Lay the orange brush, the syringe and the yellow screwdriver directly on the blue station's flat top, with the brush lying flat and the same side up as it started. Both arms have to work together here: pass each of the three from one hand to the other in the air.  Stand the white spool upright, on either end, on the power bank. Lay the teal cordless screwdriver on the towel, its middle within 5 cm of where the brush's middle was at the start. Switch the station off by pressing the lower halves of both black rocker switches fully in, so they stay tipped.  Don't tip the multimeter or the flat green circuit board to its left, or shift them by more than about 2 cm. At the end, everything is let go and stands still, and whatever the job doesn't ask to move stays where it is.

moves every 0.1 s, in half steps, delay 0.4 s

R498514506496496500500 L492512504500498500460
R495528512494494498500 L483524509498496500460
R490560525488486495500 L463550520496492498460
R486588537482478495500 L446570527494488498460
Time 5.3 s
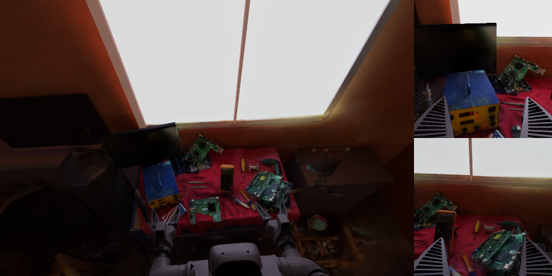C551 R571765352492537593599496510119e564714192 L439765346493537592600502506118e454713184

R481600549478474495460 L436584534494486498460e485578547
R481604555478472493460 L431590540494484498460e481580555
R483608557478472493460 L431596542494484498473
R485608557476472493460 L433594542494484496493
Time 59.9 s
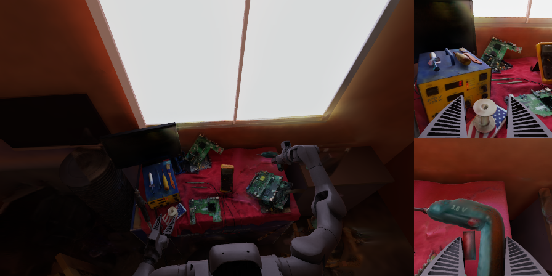C551 R607800435496589545599499511066e612721322 L436794344518537591598501480068e413712200

R425512415502444500490e551468449
R427504421502446500490
R423506421502446500490
R417514415500444502490
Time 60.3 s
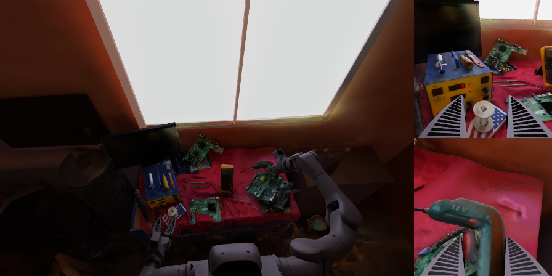C551 R591801418481590539590499544066e623720311 L437790341513538591599500486068e417708195

R417510417500444502490
R415510417502444502490
R413508419502444502490
R420516423500448502490e492522494
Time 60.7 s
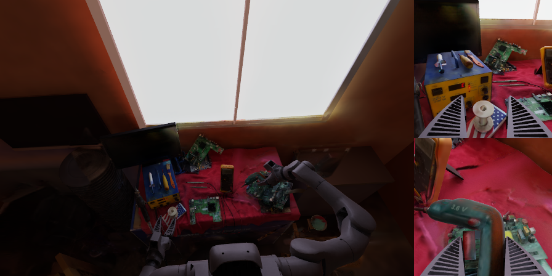C551 R575805400468590529565499576066e630716303 L437790341513538591599500486068e417708195

R424520431500452502490e486530499
R439542442500466502490
R456552459500478502490
R479544483500490502490
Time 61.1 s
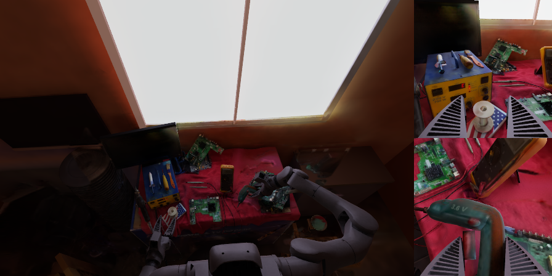C551 R560808383459590514531499595066e632716300 L437790341513538591599501486068e417708195

R488532491
R496516498
R496506500
hold
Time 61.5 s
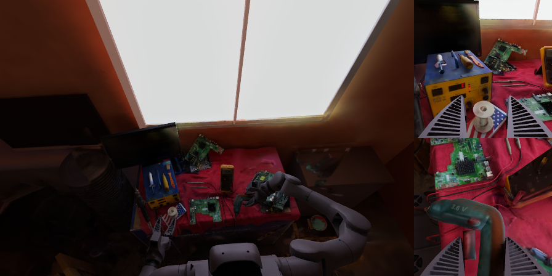C551 R550816374457590506510498600066e630721299 L437790341513538591599501486068e417708195

hold
hold
hold
hold
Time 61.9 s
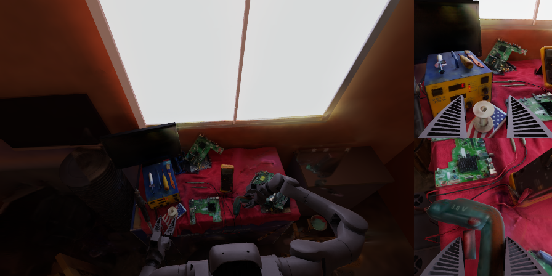C551 R550819373456590505509499600066e629722299 L437790341513538591599501486068e417708195

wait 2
R500504500
R500512500
R500524498500498500490
R502532498
R500530498
R500526498500498500490
R498518498
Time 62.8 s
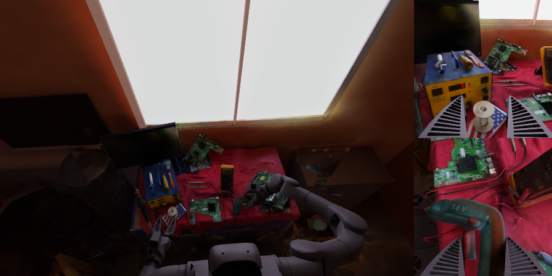C551 R550821373456590505509499600066e628723299 L437790341513538591599501486068e417708195

R500512498
R500506498498500500514
R500504498498500498511
R500500498500500498510
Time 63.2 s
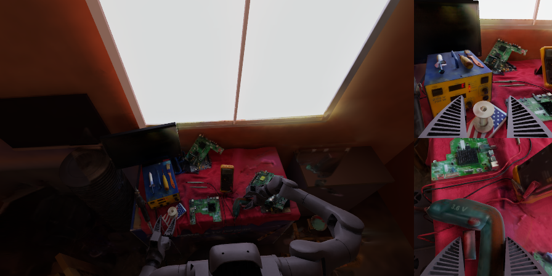C551 R550826373456590505508499600066e627725299 L437790341513538591599501486068e417708195

hold
R504500500
R506502500
R504502500
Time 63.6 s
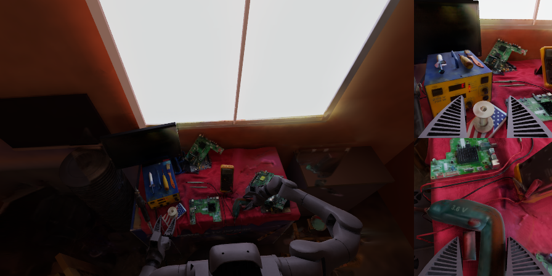C551 R549827373456590504507499600073e626726299 L437790341513538591599501486068e417708195

R504490500
R502476500
R498450500500502502500
R496432502502504502500
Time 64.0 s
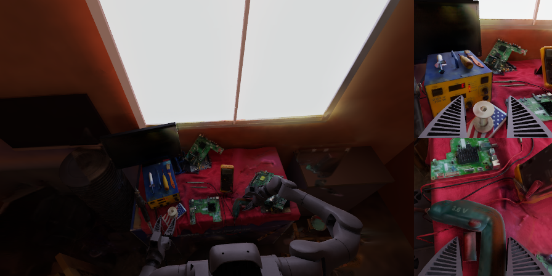C551 R549827373456590504507499600074e627726299 L437790341513538591599501486068e417708195

R494438498506516504500e522482473
R490450493508528506500e524486459
R490490465506538508500
R488504463508546508500
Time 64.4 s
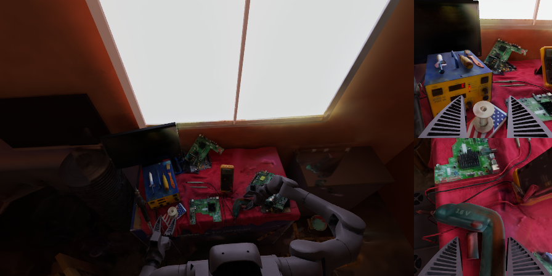C551 R550821372456590504508499600074e628723298 L437790341513538591599501486068e417708195

R490510459508550508500
R488512459508548508500
R484510463509548511500e508512440
R480504467509550511500e498530438
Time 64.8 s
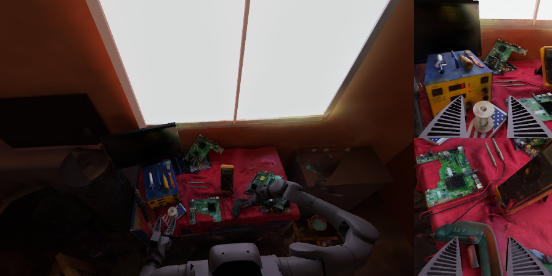C551 R546811373454586522532493595074e633720291 L437790341513538591599501486068e417708195

R475518444503550512480
R471508456505550512480
R472500468507550512490
R466502464505552512500e427610421
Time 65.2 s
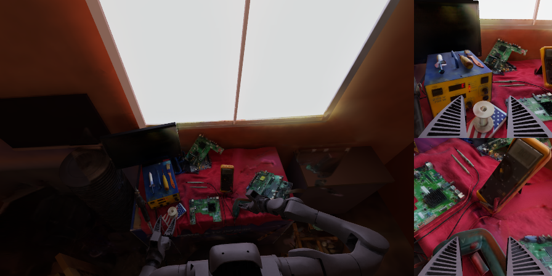C551 R545811371461580546564487576074e636719280 L437790341513538591599501486068e417708195

R466500468503552512500e399620410
R466500466503552512500
R468500468503552512500
R475510454499560514500e227560307
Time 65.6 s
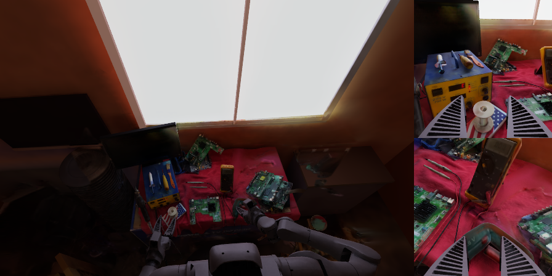C551 R542812365477574563588488547052e629732268 L437790341513538591599501486068e417708195

R477514453499562514500e247512343
R477512457499558514500e281476383
R472510464497538514500e358468435
R483506481497524510500
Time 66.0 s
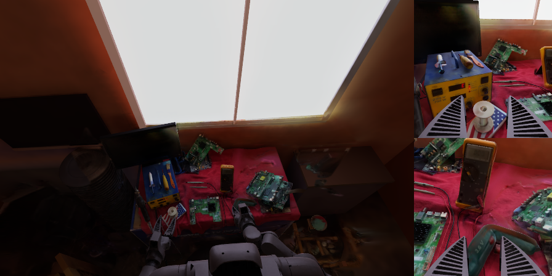C551 R537810363494569572598491516052e600752245 L437790341513538591599501486068e417708195

R492502492500512504500
Re482494493
Re490496495
hold
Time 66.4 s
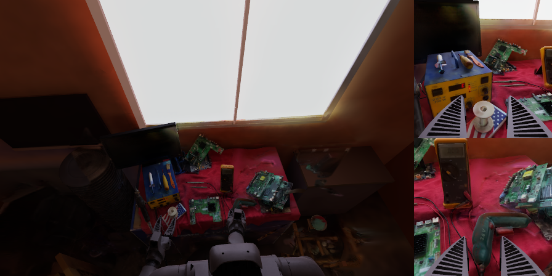C551 R534811357513569571599497485052e565752225 L437790341513538591599501486068e417708195

hold
hold
R502510502
R502518504
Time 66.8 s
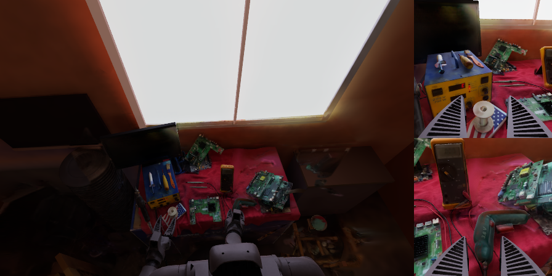C551 R534811356515569571598498481053e562750223 L437790341513538591599501486068e417708195

R505532510e474492494
R507542516e466490496
R503554510
R505554512
R505540512e474496504
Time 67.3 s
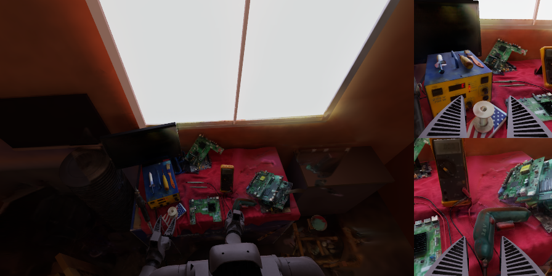C551 R534814357515569571598498481053e561750223 L437790341513538591599501486068e417708195

R503528512e466490500
R500520502
R502512502
R504504502500500500460
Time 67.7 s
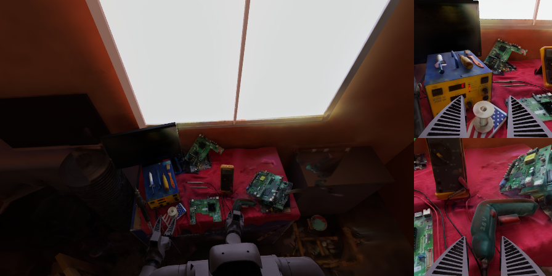C551 R535824359515569571598498481053e557750224 L437790341513538591599501486068e417708195

R504500504500500500460e490496499
R502498504500500500463e490496497
R502498500500500500463
R504498500500500500463
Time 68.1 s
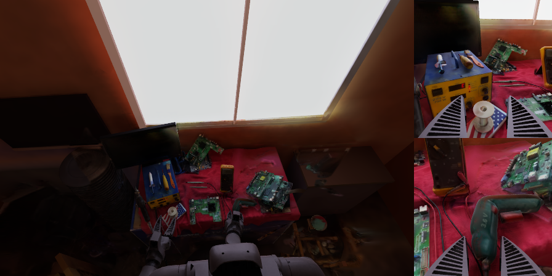C551 R534828359515569571598498481045e553749224 L437790341513538591599501486068e417708195

R504500502
hold
hold
hold
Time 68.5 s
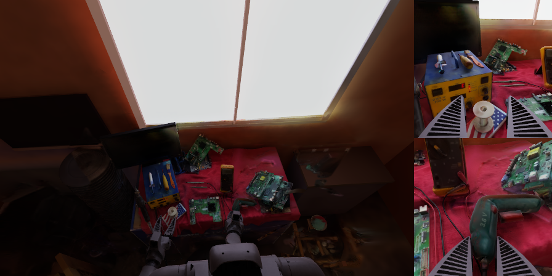C551 R534828360515569571598498482038e552748224 L437790341513538591599501486068e417708195

R500488502500496500490
R500476502500490500490
R500452500502476500490
R500436498500466500490
R510436501500458500490e580512497
R516442505500452500490
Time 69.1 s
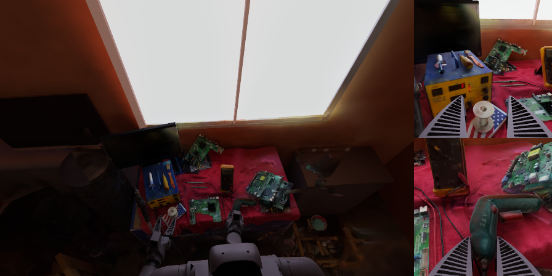C551 R535826360513569571599498484038e554748223 L437790341513538591599501486068e417708195

R528464508500448498490
R533478512502446498490
R539486514502446496490
R537490514502446498490
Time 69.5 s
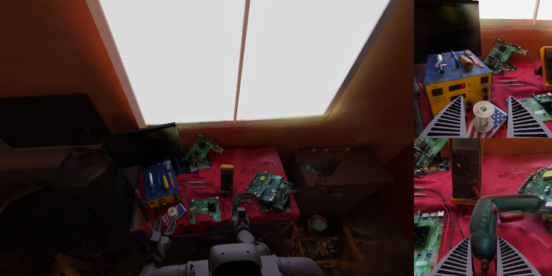C551 R536815361495569572600499508038e568750223 L437790341513538591599501486068e417708195

R539492516502446498490
R541494514500444498490
R541496512500444498490
R545492519502446498490
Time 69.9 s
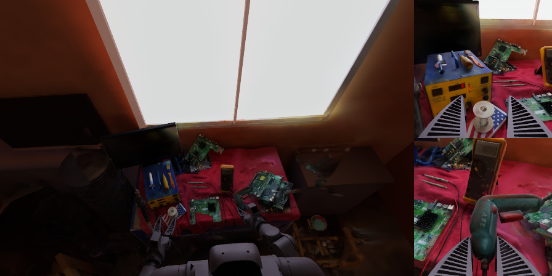C551 R543811363469569565590499544038e594750231 L437790341513538591599501486068e417708195

R543502519502452498490
R543508523502456496490
R527526518502470498490
R521534519504482498490
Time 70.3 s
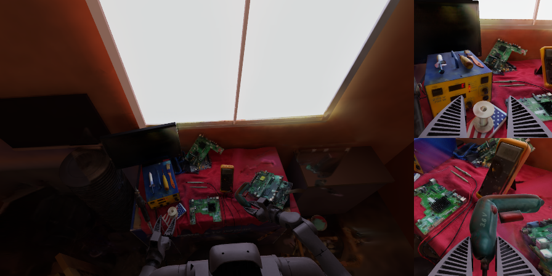C551 R551810364446569548566500575038e618741244 L437790341513538591599501486068e417708195

R507532512502492500490
R501522510
R496510506
R496502502
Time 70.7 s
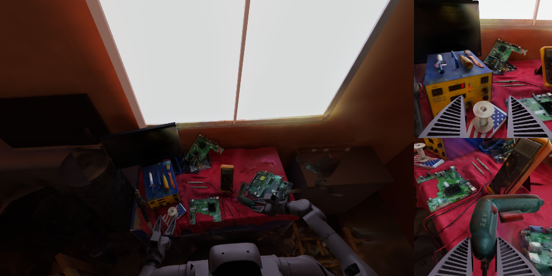C551 R558815366436570532544499590038e626736257 L437790341513538591599501486068e417708195

R496498502
R496498502
R496498502
R494498500
